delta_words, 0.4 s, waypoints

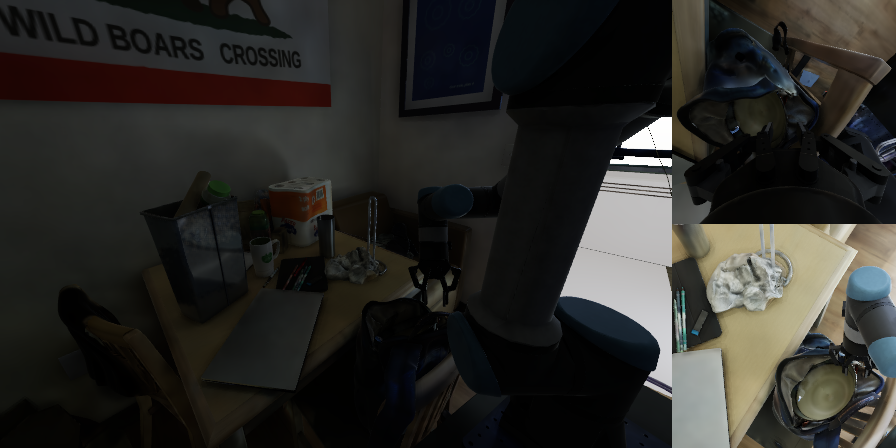R 257 443 565, -2 91 -42, 91 -15 -38, 38. Camera 558, -1 36 93, 100 3 0

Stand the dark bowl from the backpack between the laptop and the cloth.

R left 1 down 59 near 34 cw 3 tipleft 1 close 1
